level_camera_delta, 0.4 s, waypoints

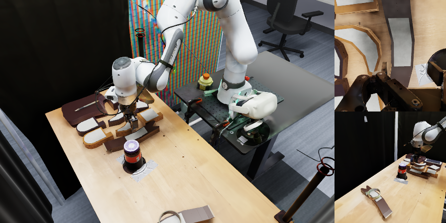R -170 828 795, -1 100 2, 49 2 -87, 70. Camera 940, 0 68 73, 100 0 0

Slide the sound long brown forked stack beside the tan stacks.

R509492503499497498499
